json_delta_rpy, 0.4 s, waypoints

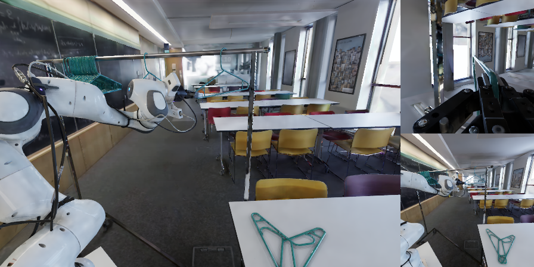R 665 112 657, 98 -14 -17, 14 99 0, 9. Camera -49 -525 772, 71 64 -31, 66 -75 -3

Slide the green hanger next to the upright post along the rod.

{"arm": {"position": {"x": -1.2, "y": 0.1, "z": 3.9}, "rotation": {"roll": 0.3, "pitch": 0.0, "yaw": 0.0}, "grip": 0.00}}
